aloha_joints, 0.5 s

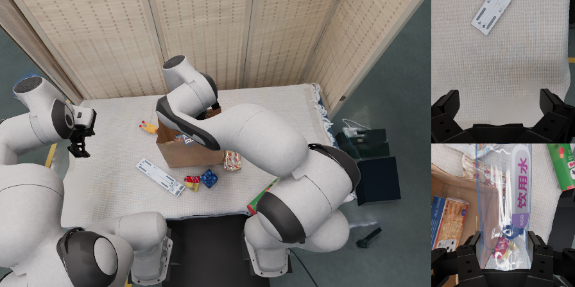R joints 13 -11 21 -124 -2 99 61, 363 -15 327, -14 -23 -96, -94 -28 20, 46. L joints 8 -35 17 -144 10 109 65, 327 420 341, 0 0 -100, -100 2 0, 85. Camera -122 -35 1132, 47 -2 -88, -6 -100 -1
[0.136, -0.619, 0.297, -2.510, 0.175, 1.900, 1.129, 1.00, 0.232, -0.200, 0.372, -2.158, -0.039, 1.725, 1.071, 0.54]

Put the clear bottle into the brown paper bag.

[0.136, -0.619, 0.297, -2.510, 0.175, 1.900, 1.129, 1.00, 0.233, 0.014, 0.412, -1.926, -0.020, 1.678, 1.312, 0.36]
